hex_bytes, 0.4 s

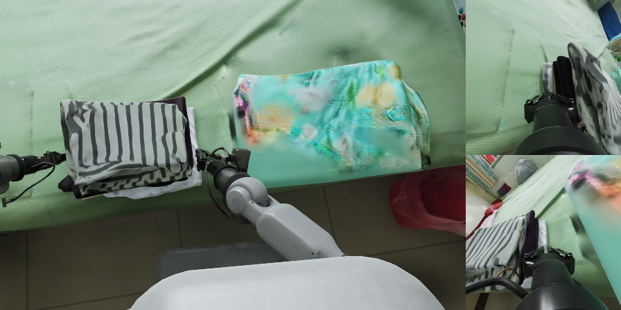R -103 1126 352, -47 65 59, 85 52 11, 10. L -471 1125 332, 43 81 40, 85 -51 11, 10. Camera 1152, 0 96 29, 100 0 0

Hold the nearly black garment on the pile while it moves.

8C572970D7F87F9800FFF86C8D96D5800800800FFF
